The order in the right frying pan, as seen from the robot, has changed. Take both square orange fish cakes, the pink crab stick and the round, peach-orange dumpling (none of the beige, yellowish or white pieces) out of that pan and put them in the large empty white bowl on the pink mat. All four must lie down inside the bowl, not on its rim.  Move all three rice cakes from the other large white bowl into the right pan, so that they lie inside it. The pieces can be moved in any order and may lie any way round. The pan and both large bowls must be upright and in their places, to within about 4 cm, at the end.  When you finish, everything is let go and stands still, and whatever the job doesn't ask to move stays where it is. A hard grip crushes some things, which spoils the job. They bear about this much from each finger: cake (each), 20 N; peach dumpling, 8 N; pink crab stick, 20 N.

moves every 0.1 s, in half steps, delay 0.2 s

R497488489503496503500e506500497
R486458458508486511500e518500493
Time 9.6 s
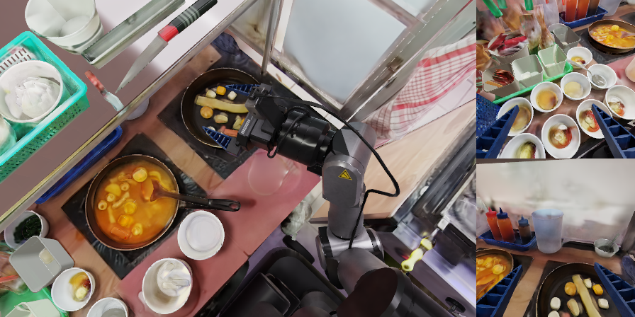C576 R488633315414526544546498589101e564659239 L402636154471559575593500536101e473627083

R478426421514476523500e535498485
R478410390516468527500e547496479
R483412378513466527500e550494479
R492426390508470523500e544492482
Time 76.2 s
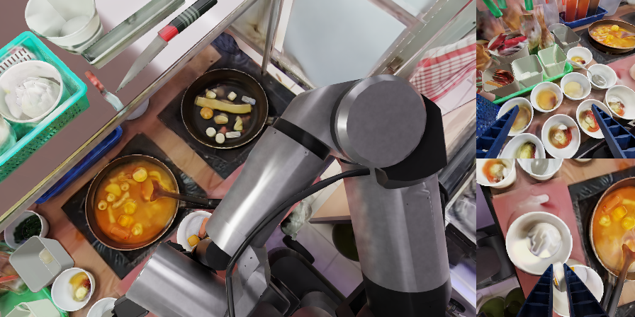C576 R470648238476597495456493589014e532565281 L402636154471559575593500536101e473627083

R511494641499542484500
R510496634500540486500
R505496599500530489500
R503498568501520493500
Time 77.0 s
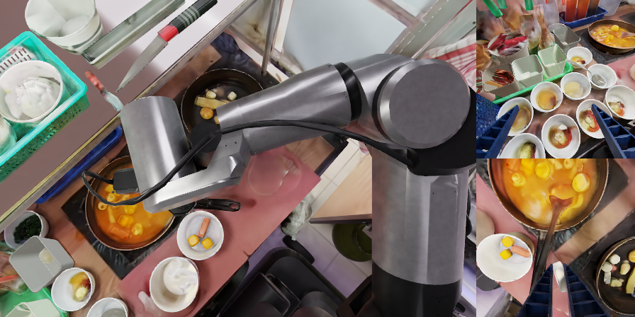C576 R473646273490599500490499599014e542566285 L402636154471559575593500536101e473627083

R496494501
R497496500
hold
hold
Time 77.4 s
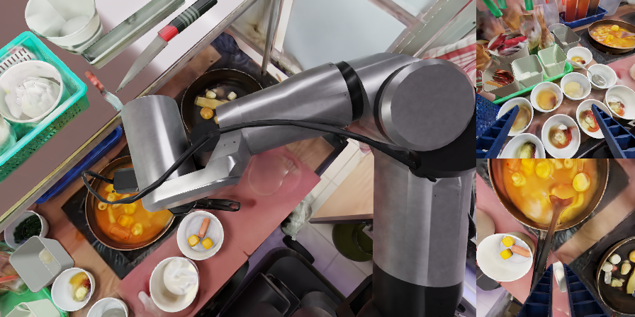C576 R473645274489599500490499599014e542565284 L402636154471559575593500536101e473627083

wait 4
R501502501e500498500
R503512500496500499500e500498500
R506524500492500497500e499496499
R508534506487502496500e497494497
R511540511486502497500e499492496
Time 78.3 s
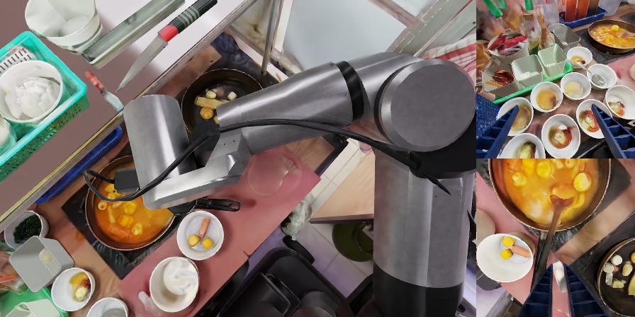C576 R473647274489599498490500599014e542565284 L402636154471559575593500536101e473627083

R511544523486506500500e499490496
R511544537487510501500e500488494
R511542557493514504500e499488493
R510540578497516508500e501486493
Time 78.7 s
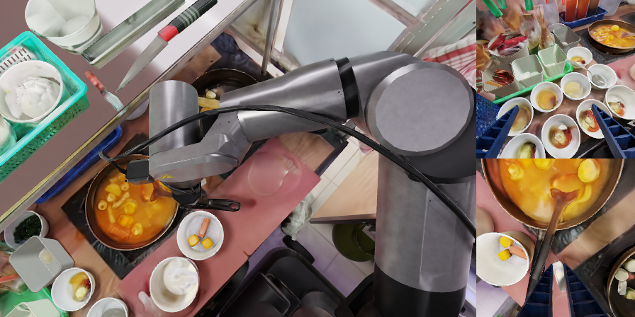C576 R475656277489599487493512599014e542563283 L402636154471559575593500536101e473627083

R514534599503520511500e501486493
R520526622511524511500e504484493
R528514639518524513500e506484492
R535502649524522513500e507484493
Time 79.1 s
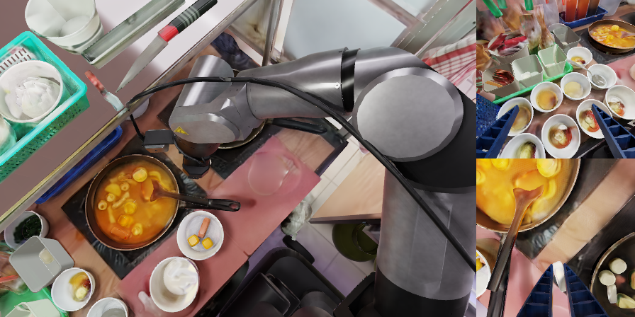C576 R477663295479597490505511599014e542560282 L402636154471559575593500536101e473627083

R546490654528522511500e509484492
R552482649531520509500e507484493
R553474636531518506500e507486493
R549472612525514503500e506490494
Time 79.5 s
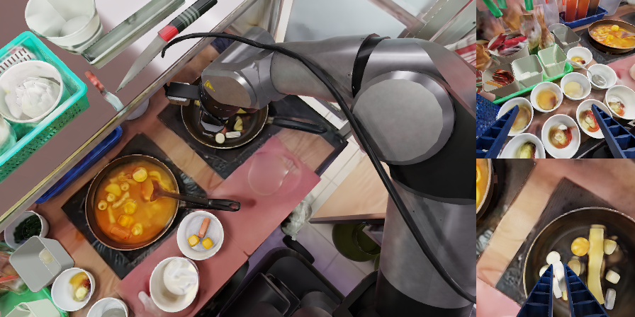C576 R483662322471595508517497598014e544558281 L402636154471559575593500536101e473627083

R541474584520510503500e503492494
R527482552513506501500e501494496
R511492523506504500500e499498499
R500496506
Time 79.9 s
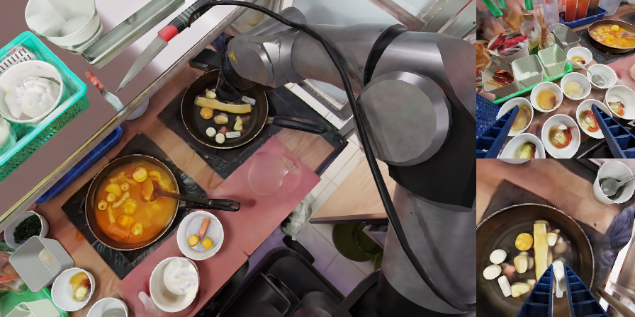C576 R492658342470592526526482595014e545556280 L402636154471559575593500536101e473627083

hold
hold
hold
hold
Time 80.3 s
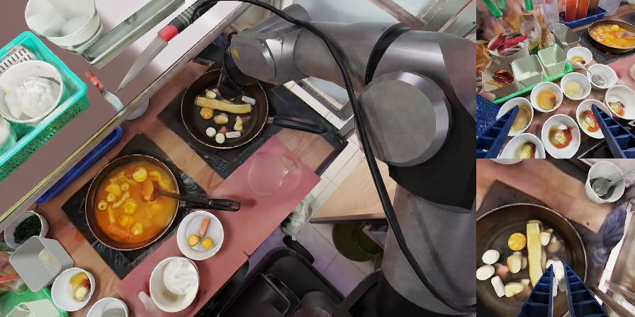C576 R493657344470591528528480594014e544556279 L402636154471559575593500536101e473627083

R503516506499510499500
R506530511497522500500
R513558518496538501500
R517576525496548501500
R513580518496532499500
R506574514499512499500
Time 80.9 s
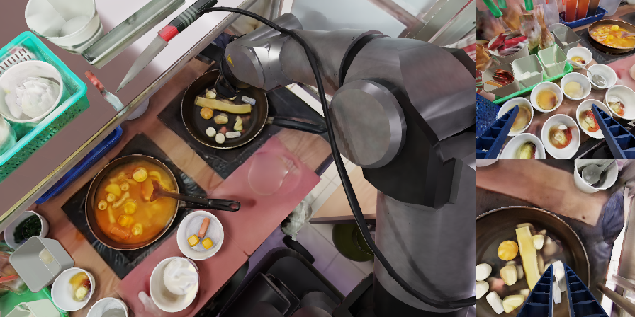C576 R494664347474591532547483587014e539559280 L402636154471559575593500536101e473627083

R500556508
R500540503
R499520501499500499514
R500510500499500499508
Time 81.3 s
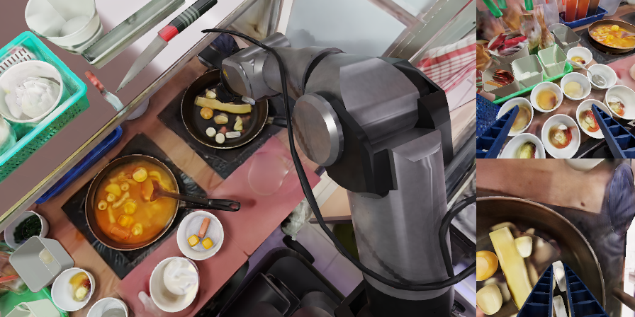C576 R494676349478592533555484582014e533567283 L402636154471559575593500536101e473627083

hold
hold
hold
hold
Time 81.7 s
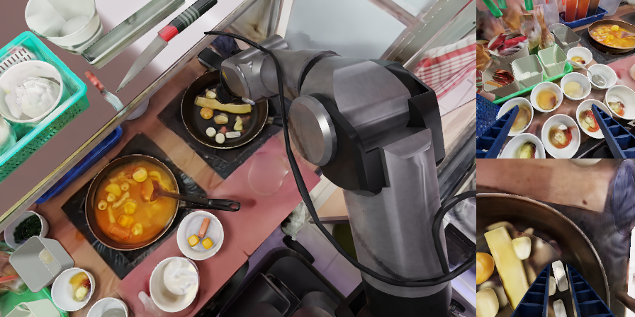C576 R494678349479592533555484582022e533568283 L402636154471559575593500536101e473627083

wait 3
R503482494
R507466487
R504458484500506503525
R501460482499510504525
R489466472496520507516
R477470463493528510500
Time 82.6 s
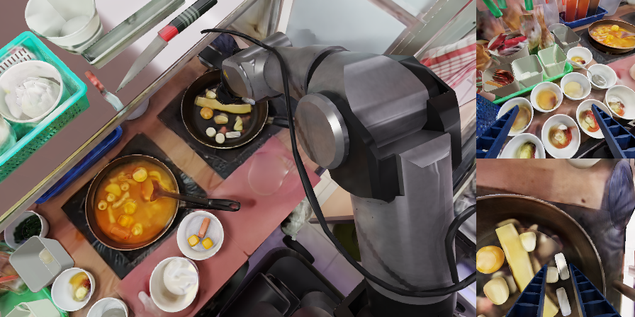C576 R495672346479592532558485580044e533563280 L402636154471559575593500536101e473627083

R466472446486540514500
R458472435483552517500
R453478436483554517500
R455484441484550516500
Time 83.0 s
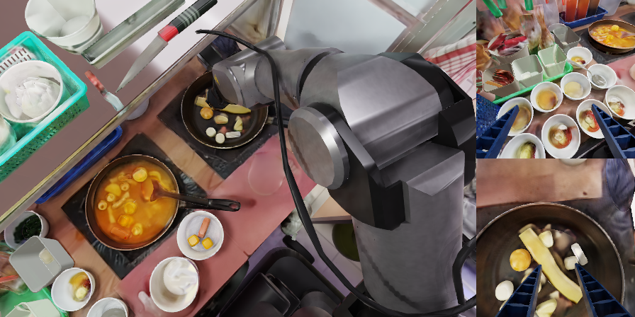C576 R489667335479593529581500559046e528556274 L402636154471559575593500536101e473627083

R469492458490536510500
R477496472494524506500
R492498489497512503500e504498501
Re514498509
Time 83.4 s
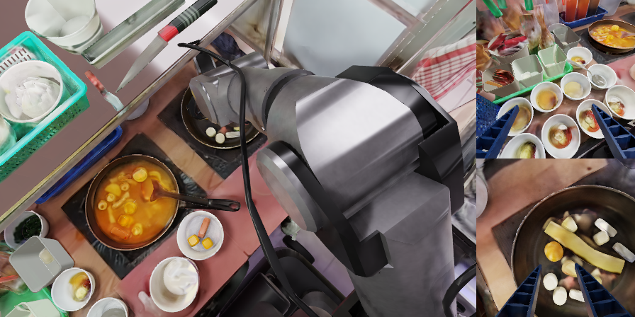C576 R482665326479594527593511535046e522553268 L402636154471559575593500536101e473627083

hold
hold
hold
hold
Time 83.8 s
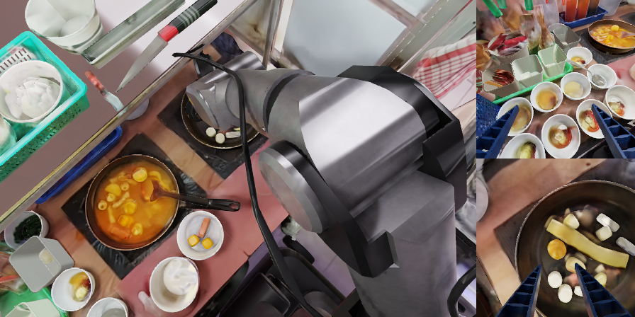C576 R481665325479594527594512532046e522553268 L402636154471559575593500536101e473627083

hold
hold
hold
hold
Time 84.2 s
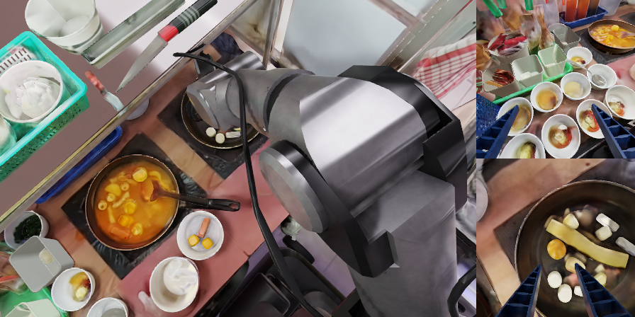C576 R481665325479594527594512532046e522553269 L402636154471559575593500536101e473627083

R493520507500502500500
R487542513497506500500
R489554511
R493554510
R494544508
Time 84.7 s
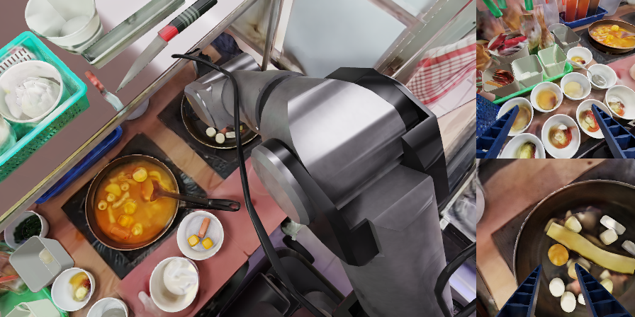C576 R479671328479594527595512530046e520557271 L402636154471559575593500536101e473627083

R496536507
R497520503500500500495
R500510500500500500495e510508510
R500504497500498500495e511502509
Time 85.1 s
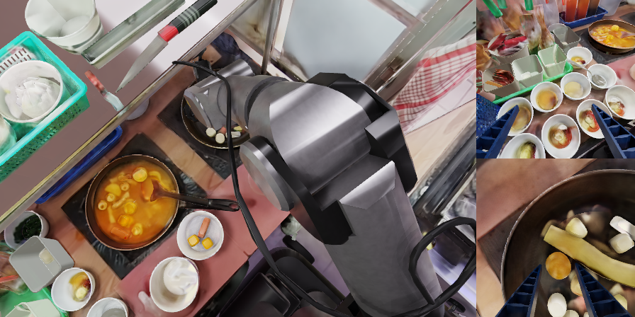C576 R478677329479594527595512529046e519563273 L402636154471559575593500536101e473627083

R500504497500498500495
R501504499499500499495
R501502499499500499495
R501502501501500499495
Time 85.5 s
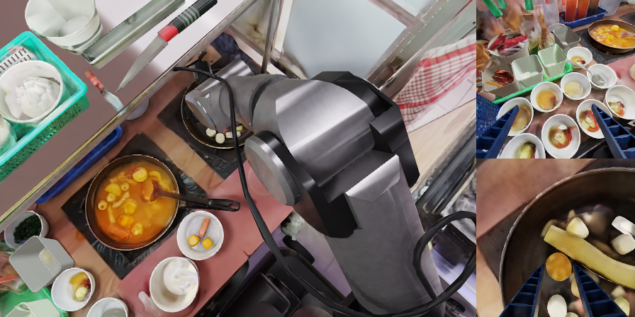C576 R478678329479594527595512530039e520563274 L402636154471559575593500536101e473627083

R500502500500500500495
hold
hold
hold
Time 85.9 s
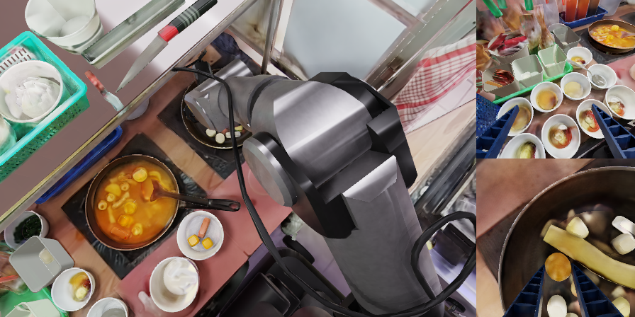C576 R478678329480594527595512530034e519564274 L402636154471559575593500536101e473627083

hold
R504482496
R507464490
R507450479500496500500
R506448466500492500500
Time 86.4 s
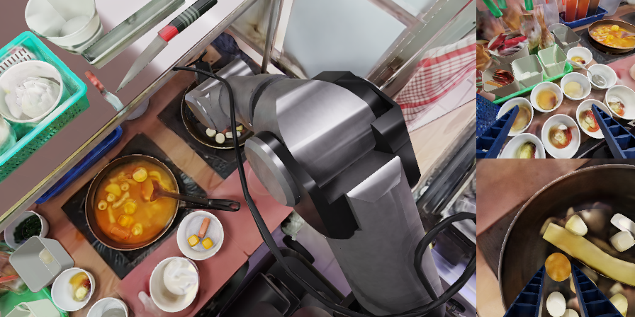C576 R479675328480594526595512530034e521560273 L402636154471559575593500536101e473627083

R507438436496484499500
R507430417496478499500
R504428400494472500500
R504430388493468499500e565434463
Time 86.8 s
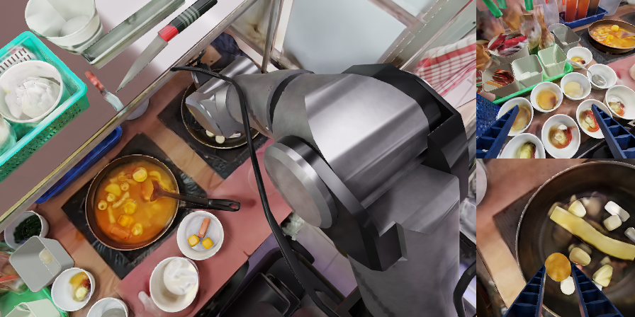C576 R482664316479595522591511539034e526550268 L402636154471559575593500536101e473627083

R500444378492464500500e565446472
R490456371490460504500
R492474367489458503500
R492484367490458504500
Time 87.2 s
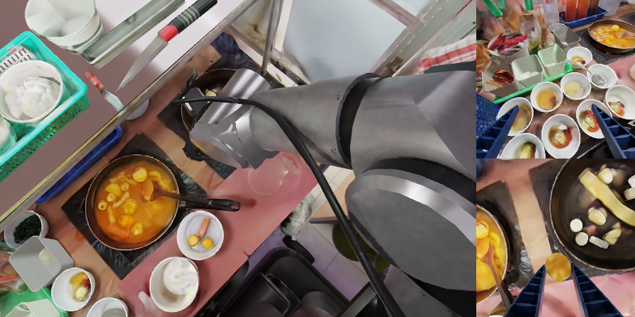C576 R483654291476597510579513560034e536539261 L402636154471559575593500536101e473627083

R492496364492456506500
R490502366490456507500
R492504376490458507500
R492504384491462508500
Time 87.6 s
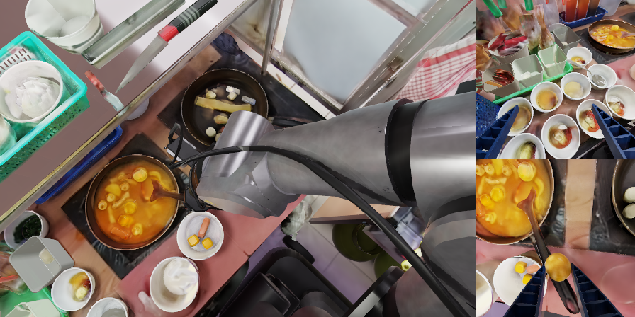C576 R482653268473596497560519578034e541535258 L402636154471559575593500536101e473627083

R496504414493474507500
R499502442496482504500
R499500473499490501500
R500500492
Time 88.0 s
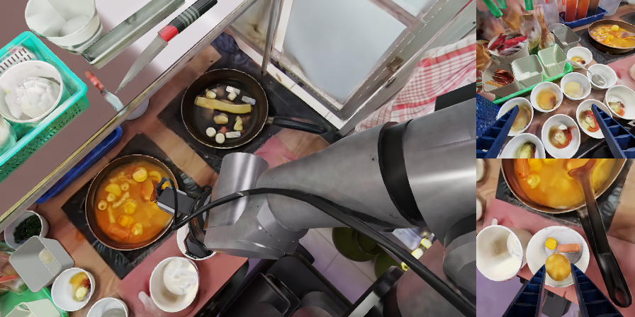C576 R480654248470594486539526588034e541535258 L402636154471559575593500536101e473627083

hold
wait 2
R497522497504494504500
R496544493507488507500
R500566489504490504500
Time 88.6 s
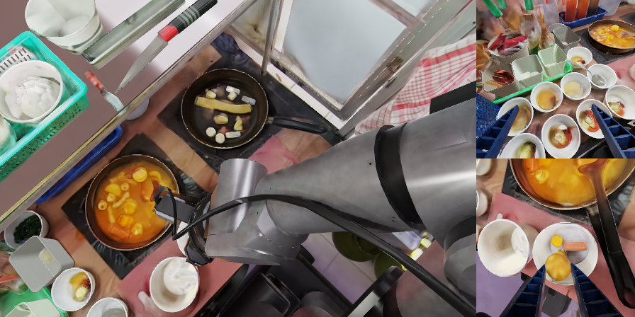C576 R480654246469594485535526590034e539536258 L402636154471559575593500536101e473627083

R497574492503494503500
R501560493
R504540496
R500518500500500497508
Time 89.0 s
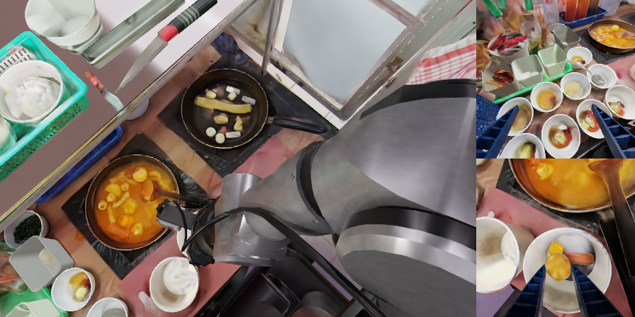C576 R478666244466593486529525593034e529540259 L402636154471559575593500536101e473627083

R500508500500500500508
R499502499500500500506
hold
hold
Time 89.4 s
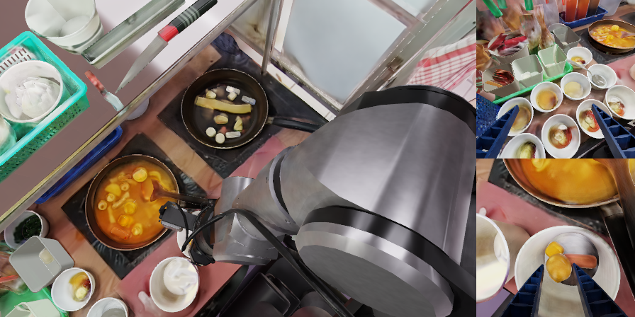C576 R478670244467593486529524593040e525542259 L402636154471559575593500536101e473627083

hold
hold
R504486501
R510470504
R516448510
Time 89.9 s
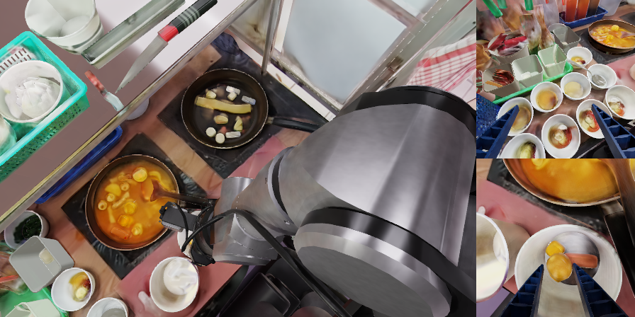C576 R479669244468594486529524593041e527541259 L402636154471559575593500536101e473627083

R520434511
R521424513
R521418513
R514436511
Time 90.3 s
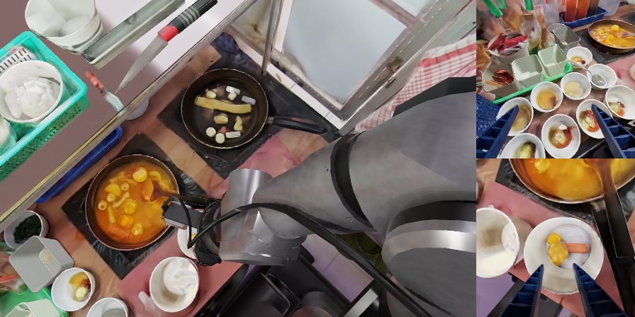C576 R484658246468594486530524592041e539536258 L402636154471559575593500536101e473627083

R507454507
R504478504
R499490501
hold
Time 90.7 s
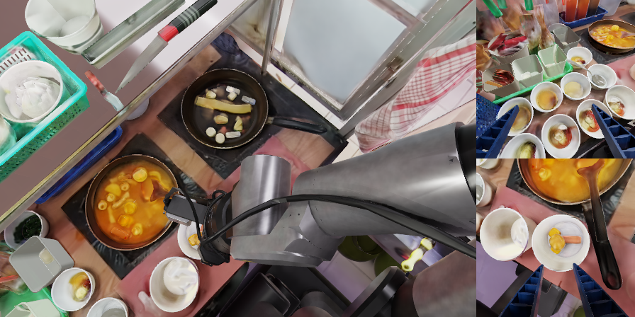C576 R486648247467593486529524593041e551533257 L402636154471559575593500536101e473627083

hold
hold
hold
hold
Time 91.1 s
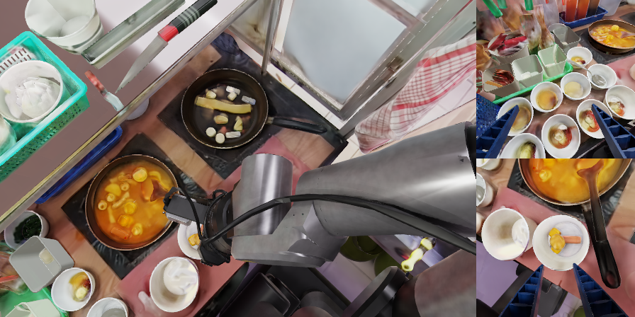C576 R486648247467594486529524593041e552533257 L402636154471559575593500536101e473627083

hold
hold
hold
hold
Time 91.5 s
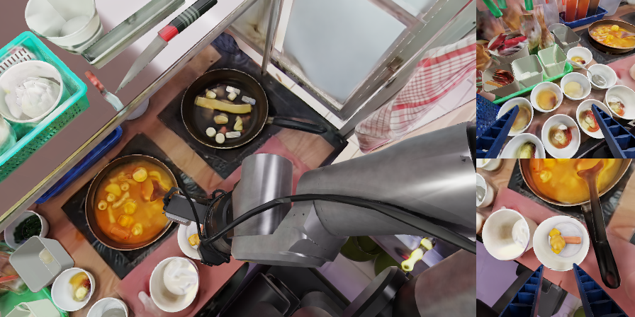C576 R486648247467593486529524593041e552533257 L402636154471559575593500536101e473627083

hold
hold
hold
hold
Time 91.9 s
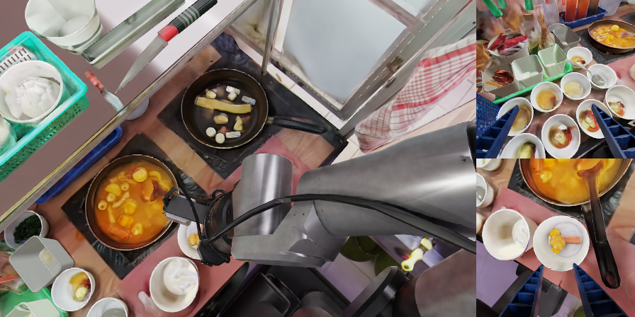C576 R486648247467593486529524593041e552533257 L402636154471559575593500536101e473627083

done
